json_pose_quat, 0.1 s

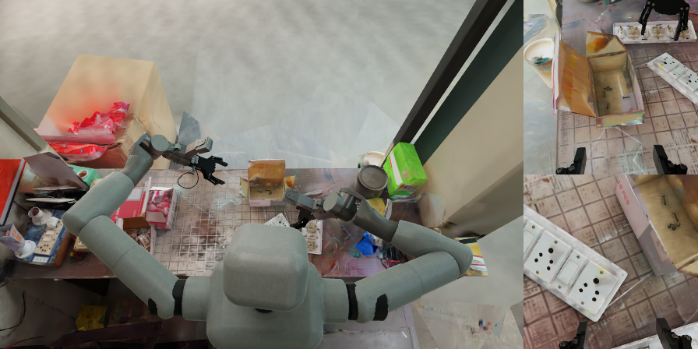R 343 -113 73, 21 45 -87, 94 -32 6, 69. L 471 166 175, -3 -79 -62, -100 7 -3, 69. Camera -122 2 1182, 51 2 -86, 2 -100 0
{"right": {"position": [0.343, -0.113, 0.073], "rotation": [0.124, -0.783, -0.568, -0.222], "gripper": 0.069}, "left": {"position": [0.471, 0.166, 0.175], "rotation": [0.310, 0.609, -0.662, 0.309], "gripper": 0.069}}

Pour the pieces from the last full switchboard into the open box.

{"right": {"position": [0.346, -0.127, 0.073], "rotation": [0.107, -0.826, -0.509, -0.217], "gripper": 0.070}, "left": {"gripper": 0.070}}
